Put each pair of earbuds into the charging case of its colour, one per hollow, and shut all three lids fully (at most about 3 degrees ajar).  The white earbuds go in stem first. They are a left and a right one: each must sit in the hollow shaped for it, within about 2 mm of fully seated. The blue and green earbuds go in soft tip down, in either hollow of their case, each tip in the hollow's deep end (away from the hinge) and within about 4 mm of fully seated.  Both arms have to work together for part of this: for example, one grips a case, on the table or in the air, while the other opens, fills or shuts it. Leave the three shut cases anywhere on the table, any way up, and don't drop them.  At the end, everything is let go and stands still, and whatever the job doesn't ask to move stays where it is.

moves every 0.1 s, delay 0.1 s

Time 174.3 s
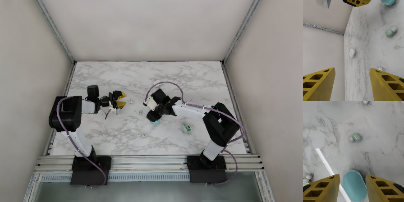C560 R501722358455587521554508584040 L466713379593522528488593466052

R474493526515509510500 L489495506500499499500
R476496522514507509500 L489495506
R480494518511506508500 L491496505
R481492518511505508500 L492496505
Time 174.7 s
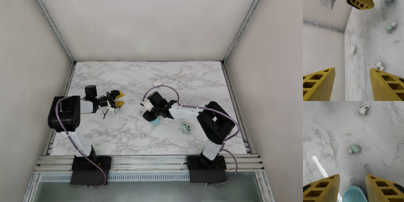C560 R495726361452583530558505581040 L462713380592522531489593465052

R482490518511505508500 L493496504500500499500
R482492517511505507500 L493496504
R482494515510505507500 L492497504
R482493515510504507500 L492497504
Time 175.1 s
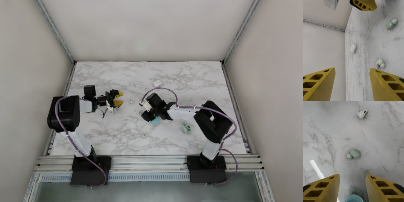C560 R493727363451580534560503580040 L461713381592522531489593466052

R483492515510504507500 L492497505
R485490515509504507500 L494497504
R487488514508504506500 L496498503
R488487512507503506500 L497499502
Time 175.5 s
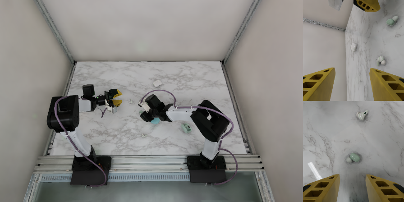C560 R492729363450579536561502579040 L459712381592522532489594467052

R489487511507503505500 L497499502
R489487511507503505500 L497499502
R489487511507502505500 L498500502
R490488510506502505500
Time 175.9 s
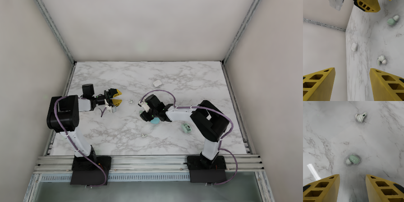C560 R491728364450578538562501578040 L459712382592522532489594467052

R492490508505501504500 L500503500
R495493506503501503500 L500503500
R496495503 L500504500
R498498502 L500503500
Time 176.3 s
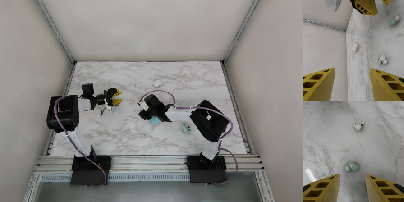C560 R489726366448574542563500577040 L459711382593521531490594467052

L500502500
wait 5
R499498500
hold
hold
hold
R498502501
R498505501
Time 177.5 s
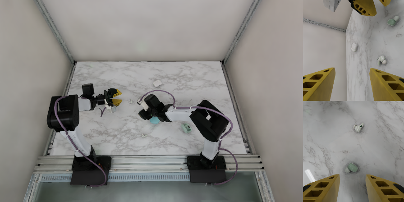C560 R489726367448574543563500577040 L459712382593521531490594466052

R495512503500502500500
R494515505
R493513506501502501500
R493509506502502502500
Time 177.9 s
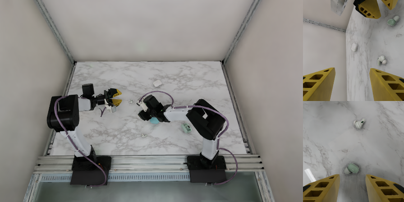C560 R488731367449575542564500577040 L459712382593521531490594466052

R493505507503502503500
R493503507503502503500
R494504506503502502500
R495504505502502501500
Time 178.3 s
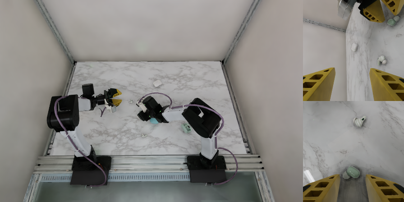C560 R487734368449575543565500576040 L459712382593521531490594466052

R495504505
R496503505
R497502504
R498502503
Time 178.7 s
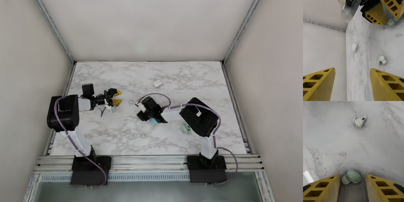C560 R486735369449574543565500576040 L459712382593521531490594466052

R498500503502501501495
R499500503502501501495
R499499502502501501492
R499500502501501500494
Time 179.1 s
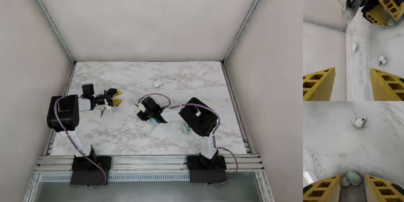C560 R485735369449574544565500576034 L459712382593521531490594466052

hold
hold
hold
hold
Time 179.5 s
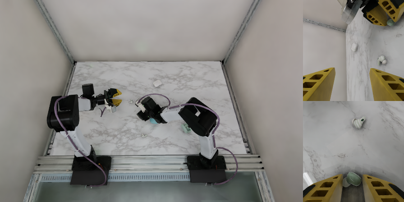C560 R485736370449573545566500575030 L459712382593521531490594466052

R500499500500500500495
R500499500500499500495
R500500500500499500492
R500500500500500500493
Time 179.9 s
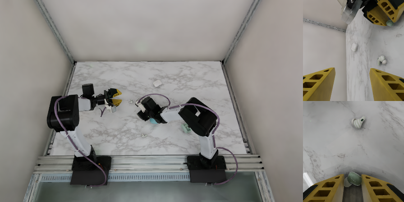C560 R485736370449573545566499575026 L459712382593521531490594466052

R500500500500500500494
R500500500500500500495
R500500500500499500495
R500500500500499500506
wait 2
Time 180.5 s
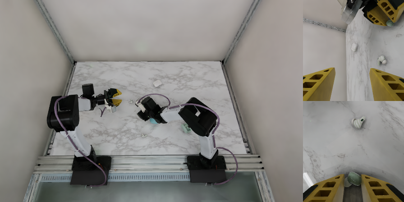C560 R485736370449573545566499575026 L459712382593521531490593466052

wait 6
R500494500 L496501501500498500500
R500488499 L493501502500497500500
R501485499500508501500 L491501502500496501500
R502484498499516500500 L490499504502496501500
R504483498498523501500 L490498505502497501500
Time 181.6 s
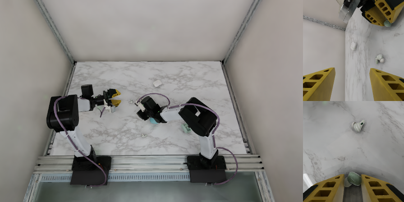C560 R485735370450573546567499574026 L457713382592522532491593464052

R505481498498528501500 L490498505503497501500
R509482501498531501500 L490497505503497501500
R513483502498533501500 L491497505503497501500
R515486502498534501500 L492497505503497501500
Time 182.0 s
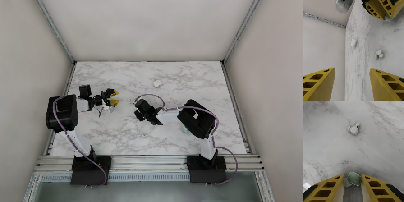C560 R482732369460573555581501559026 L454713383591522535492593463052

R516490501498534500500 L492497505503497501500
R518495500497534499500 L492497504503497501500
R519502499497534497500 L492497504503497502500
R523511497496534495500 L493497504503498502500
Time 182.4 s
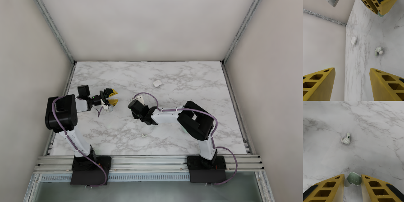C560 R481726371472572564594506534026 L452713383590522537493592462052

R527516494495533493500 L493497505504498502500
R528516493495533492500 L493497505504498502500
R528513494496533492500 L493497505504498502500
R527511494497533493500 L494497505504498502500
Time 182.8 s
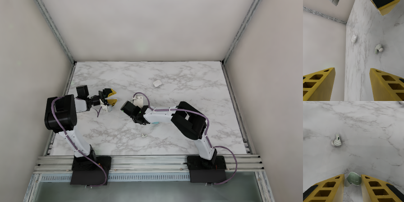C560 R481728371490575566599508507026 L451713384590522539494592462052

R529512492497533492500 L494497505504498502500
R530512491497533491500 L494497505504498502500
R531512490497532490500 L494497505504498502500
R533512490498532490500 L494497505504498502500
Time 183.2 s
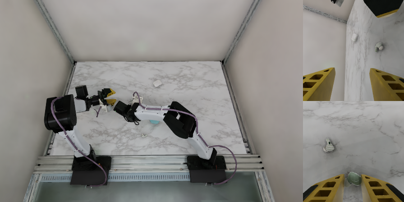C560 R480729371506577563597511478026 L449713384589522540495592462052

R535511490497532489500 L495497504504499502500
R533511490498523489500 L495497504504499502500
R532510490499515488500 L496497504504499502500
R532508490500509487500 L497497504504499502500
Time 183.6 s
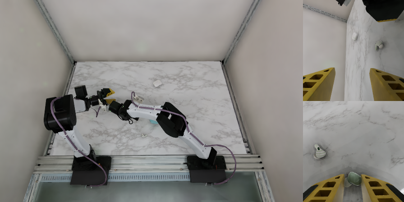C560 R480733371520579557588512454026 L448713384589522541495592462052

R527507493500505488500 L497497504504499502500
R525508494501504488500 L497497504504499502500
R523507495501503488500 L497497504504499502500
R523508495500502488500 L497497504503499502500
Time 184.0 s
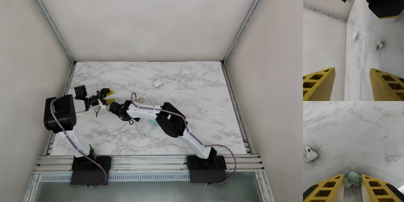C560 R482734370522580556586511450026 L448713384588522541495592462052

R523508494500502488500 L498496504504499502500
R523507495500502488500 L498496503503500501500
R522507495500502489500 L499496503
R522506495500502489500 L499497502
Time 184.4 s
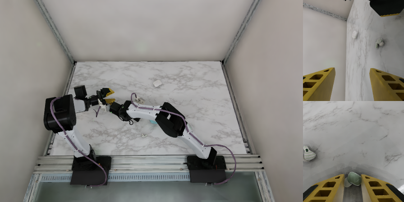C560 R482734370523580556586511450026 L447713385588522542494593463052

R522506495501502489500 L500497502
R522506495501502489500 L500497502
R522506495500502489500 L500497502
R521506494500501489500 L500497501
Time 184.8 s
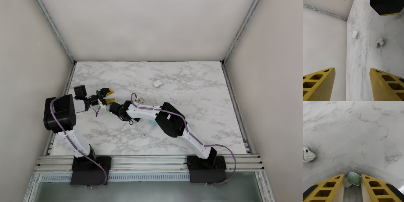C560 R483734371524579557586511449026 L447713385588522543494593464052

R519506494499501490500
R515504494499500492500
R508501496499500495500
R504501497
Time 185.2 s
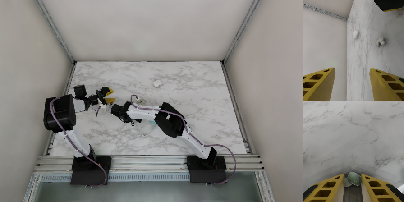C560 R487736370530577556586504448026 L447712386588522543494593464052

R502501498
hold
hold
hold
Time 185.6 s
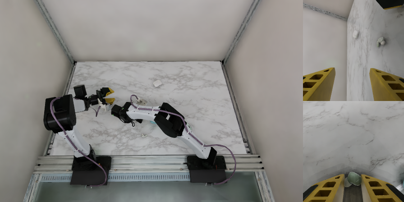C560 R488736369532576556586502448026 L447712386588522543494593464052

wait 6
R498500500500500501514
R498500500500500501506
hold
hold
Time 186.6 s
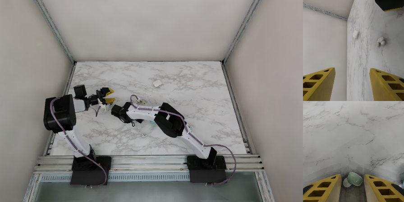C560 R488736369532576556586502448034 L447712386588522543494593464052

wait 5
R498493497
R498488494500499500500
R496474489
R495461486
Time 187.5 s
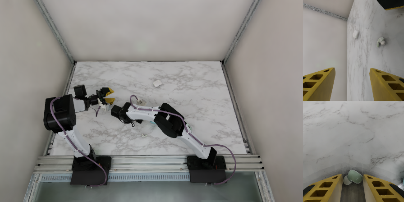C560 R488736368532577556586501449032 L447712386588522543494593464052

R497461493501493502500
R501467501503486504500
R506473506504480504500
R497473511506475507500
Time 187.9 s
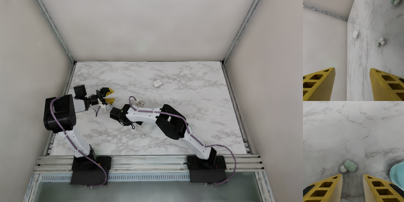C560 R489732363530577557590498456032 L447712386588522542494593464052

R487472515508473511509
R484472517509472512509
R484472518509471512505
R483471519509471512500
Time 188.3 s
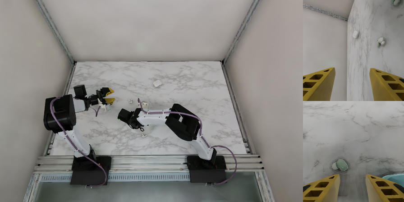C560 R492732363514577563598499480040 L447712386588522542494593464052

R482470518510471513500
R482469518510470513500
R481468516510469513500
R480467516510469514500
